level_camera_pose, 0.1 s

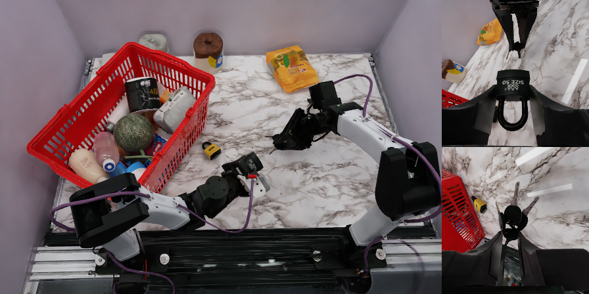R 184 842 488, -49 83 27, 75 56 -35, 26. L 80 817 392, 71 13 69, 54 54 -65, 53. Camera 938, 0 87 49, 100 0 0
R546711372451583527575556465026 L520704348571513569554554435053

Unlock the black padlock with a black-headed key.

R542703373447576538568564464000 L522700350570508571559550437012
